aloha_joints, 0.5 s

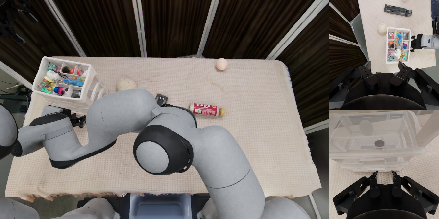R joints 30 66 52 -80 -90 106 74, 418 373 54, 55 -12 -82, -23 -97 -1, 42. L joints 9 21 13 -78 -12 94 79, 623 431 378, -3 -15 -99, -98 20 0, 85. Camera 141 -28 843, 37 -1 -93, -2 -100 0
[0.151, 0.361, 0.231, -1.368, -0.208, 1.637, 1.380, 1.00, 0.517, 1.151, 0.913, -1.389, -1.574, 1.842, 1.285, 0.49]

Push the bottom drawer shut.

[0.151, 0.361, 0.231, -1.368, -0.208, 1.637, 1.380, 1.00, 0.530, 1.185, 0.902, -1.325, -1.580, 1.860, 1.220, 0.49]
